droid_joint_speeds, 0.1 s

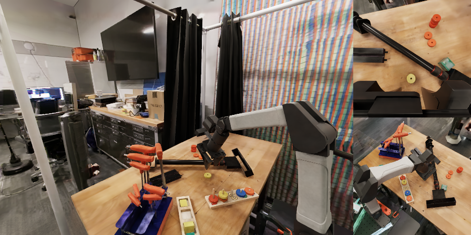R joints -13 99 79 -41 0 0, 383 -91 72, 48 -12 -87, -23 -97 0, 56. Camera 62 454 470, 69 -68 -24, -71 -71 -2

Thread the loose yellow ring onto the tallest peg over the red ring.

[0.00, 0.07, -0.09, 0.14, 0.00, 0.00, 0.25]
